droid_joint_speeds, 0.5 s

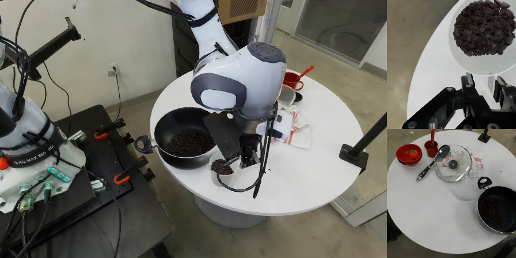R joints -11 30 -18 -130 20 158 -30, 447 -279 124, -1 -2 -100, 27 96 -2, 26. Camera 158 -479 634, 36 57 -74, 82 -57 -4

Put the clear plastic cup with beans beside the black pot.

[-0.08, 0.16, 0.09, 0.07, 0.05, 0.09, -0.05, 1.00]
